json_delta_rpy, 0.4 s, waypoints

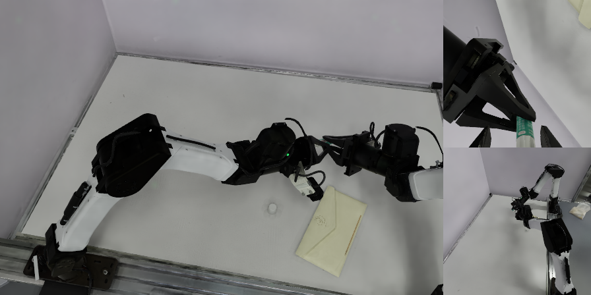R 381 -160 126, 54 77 -34, 52 1 85, 18. L 340 -137 140, 55 -76 -34, 18 51 -84, 47. Camera -215 9 863, 59 10 -80, 16 -99 0

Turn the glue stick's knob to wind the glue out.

{"right": {"position": {"x": 0.0, "y": 0.3, "z": -0.1}, "grip": 0.00}, "left": {"position": {"x": 13.9, "y": 9.2, "z": 0.6}, "rotation": {"roll": 0.0, "pitch": 0.0, "yaw": 2.0}, "grip": 0.52}}
